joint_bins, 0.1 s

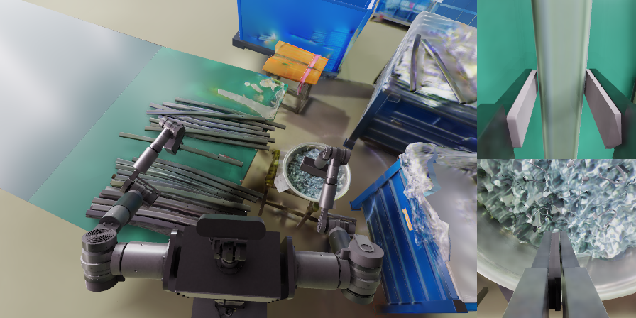R joints 136 -82 -85 -78 0 118 11, 526 -393 53, 11 -4 -99, -34 -94 0, 0. L joints -134 -86 125 -68 -23 92 -106, 663 323 54, 20 -5 -98, 95 -25 21, 30. Camera -127 -9 1345, 49 0 -87, 5 -100 3

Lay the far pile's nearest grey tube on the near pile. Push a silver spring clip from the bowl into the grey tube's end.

128 128 128 128 128 128 128 0 130 129 128 125 128 128 128 0
